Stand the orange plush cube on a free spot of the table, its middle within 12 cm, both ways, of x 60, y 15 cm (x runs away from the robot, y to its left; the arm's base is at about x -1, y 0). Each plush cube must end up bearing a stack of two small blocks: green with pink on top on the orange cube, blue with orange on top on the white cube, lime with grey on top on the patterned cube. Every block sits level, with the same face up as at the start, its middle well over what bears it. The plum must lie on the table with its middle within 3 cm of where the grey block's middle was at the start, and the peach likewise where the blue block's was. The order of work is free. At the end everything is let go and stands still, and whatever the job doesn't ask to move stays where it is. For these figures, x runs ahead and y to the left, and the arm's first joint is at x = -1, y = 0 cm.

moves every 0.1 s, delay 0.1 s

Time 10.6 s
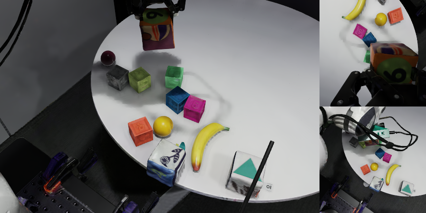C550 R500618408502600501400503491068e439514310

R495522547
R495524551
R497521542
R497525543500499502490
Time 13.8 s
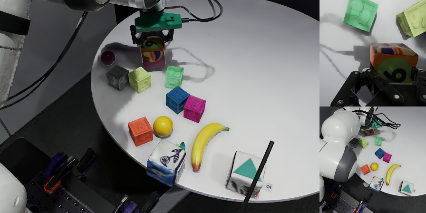C550 R497676451500600500401500485068e460551354

R499515506
R499512506
R498510506
R498509506
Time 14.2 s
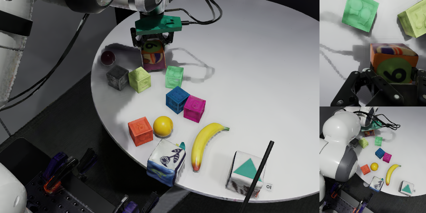C550 R497678452500600500401500485068e461552355

R498508505
R499506504
R500504503500501500521
R500501501500500500521
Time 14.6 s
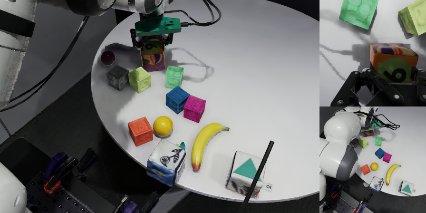C550 R497680453500600500401500485068e461554356

R499501500500500500521
R499500499500500500514
R500499499500500500506
hold
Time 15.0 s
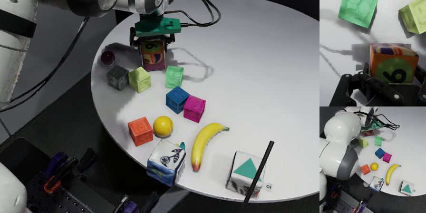C550 R497680453500600500401500485089e461554356

hold
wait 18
R499485498
R499469498
R502451494500503501500
